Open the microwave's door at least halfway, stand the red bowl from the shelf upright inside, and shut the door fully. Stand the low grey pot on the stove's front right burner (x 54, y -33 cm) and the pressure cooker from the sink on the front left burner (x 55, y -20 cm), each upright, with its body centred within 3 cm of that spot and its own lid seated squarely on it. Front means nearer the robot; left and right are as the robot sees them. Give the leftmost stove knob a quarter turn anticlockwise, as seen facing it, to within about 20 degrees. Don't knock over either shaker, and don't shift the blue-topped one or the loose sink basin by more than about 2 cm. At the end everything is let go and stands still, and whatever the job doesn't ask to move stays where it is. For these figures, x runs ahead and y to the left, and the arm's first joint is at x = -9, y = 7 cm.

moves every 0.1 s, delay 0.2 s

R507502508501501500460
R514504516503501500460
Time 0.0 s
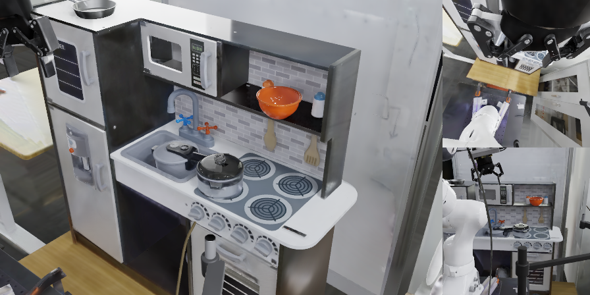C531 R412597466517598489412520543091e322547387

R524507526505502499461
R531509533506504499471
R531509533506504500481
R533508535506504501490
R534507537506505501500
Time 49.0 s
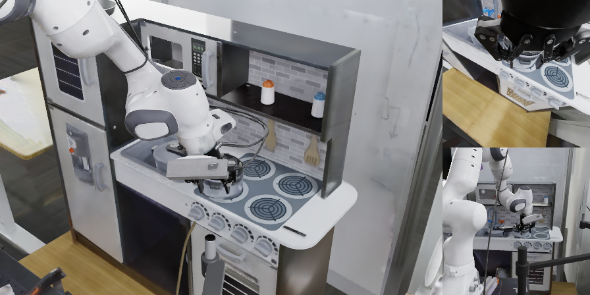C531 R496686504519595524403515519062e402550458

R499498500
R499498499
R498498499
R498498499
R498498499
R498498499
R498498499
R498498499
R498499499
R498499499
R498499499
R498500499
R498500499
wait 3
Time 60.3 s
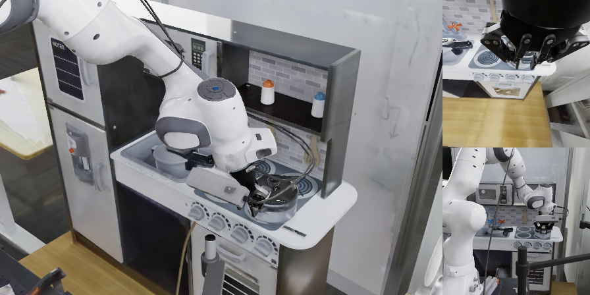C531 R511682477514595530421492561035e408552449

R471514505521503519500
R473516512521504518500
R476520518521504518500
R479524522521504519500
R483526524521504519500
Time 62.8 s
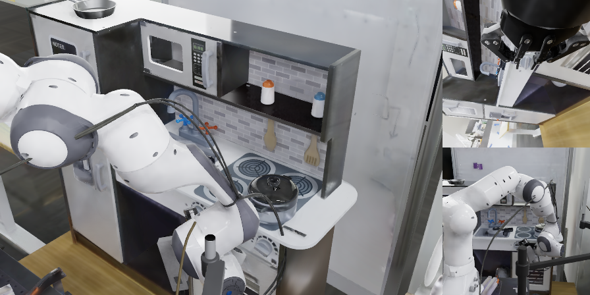C531 R478708507473522594477404516035e434591429

R503510511499501503500
R504510508499501503500
R504509506499501503500
R504509504499501503500
R504509503499501503500
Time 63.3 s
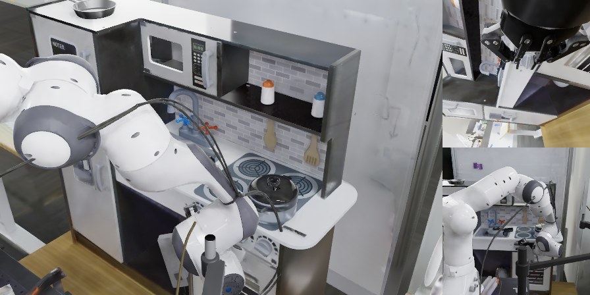C531 R478708509473521594477404515035e434592430

R504509503499501503500
R504509503499501503500
R503508503499500503500
R502506503
R501503502
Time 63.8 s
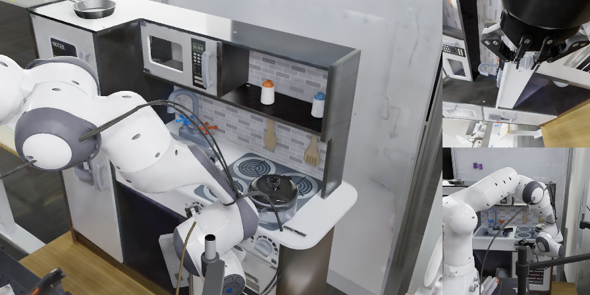C531 R479709510473521594479404516035e435593430

hold
hold
R499498498
R498498498
R498498498500500500466
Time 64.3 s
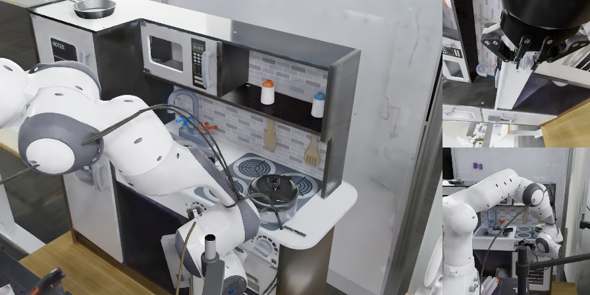C531 R479711511473521594480403516035e435595431

R498498498500500500466
R499498498500500500468
R499498498500500500478
R499498498500500500486
R499498498500500500486
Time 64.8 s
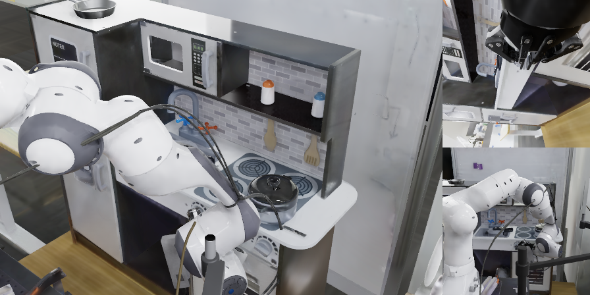C531 R479711511473521594480403516014e435594431

R499498498500500500486
R499498498
R499498498
R499498498
R499498498
R499498498495499494490
R499499498490499488490
R499499498486499483490
R499499498483499479490
R499499498482499478490
R499499498482499478490
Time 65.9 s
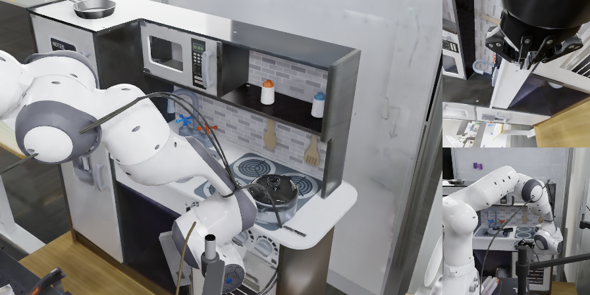C531 R479711511475534591469408525014e433588433

R499499498482498479490
R499499498481496480490
R499499498480494482490
R499499498479493483490
R499499498479493484490
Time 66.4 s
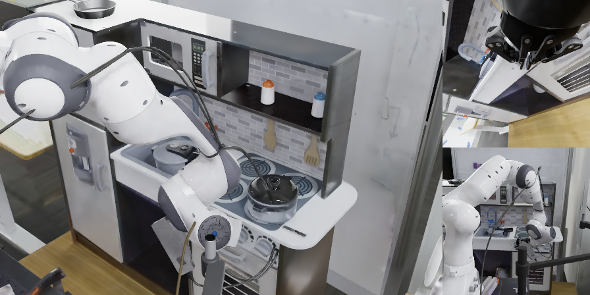C531 R480712510483559579448427543014e427574441

R499500498478492485490
R499500498478493485490
R499500498478494485490
R499500498478495484490
R499500498478496484490
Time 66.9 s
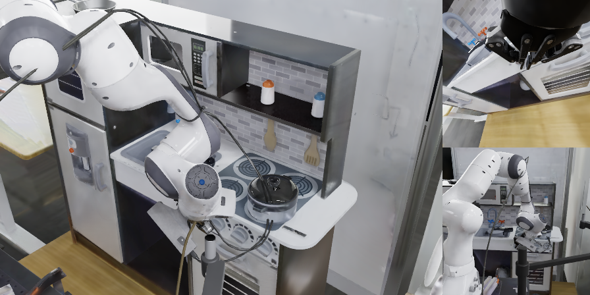C531 R480712509491580560432451555014e420566451

R499500498479497484490
R499501499479498484490
R500501499480499483490
R500501499481499481490
R500501499482499480490
